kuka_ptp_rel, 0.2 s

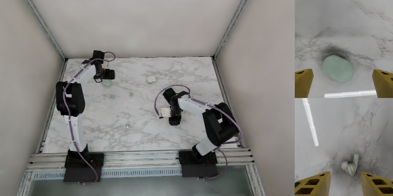R joints 29 91 51 -51 0 -60, 219 -192 29, -2 -2 -100, 100 -6 -2, 41. L joints -8 124 101 -42 0 -6, 514 228 76, 41 -7 -91, -6 -100 4, 75. Camera -147 -17 938, 50 -2 -87, -3 -100 1

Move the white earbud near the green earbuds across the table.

R: PTP_REL {A1 0.15, A2 0.09, A3 -0.54, A4 0.93, A5 0.03, A6 0.03}
R: GRIP(41.7)
L: PTP_REL {A1 -1.61, A2 1.58, A3 2.96, A4 -3.27, A5 -4.32, A6 -8.68}
L: GRIP(75.8)
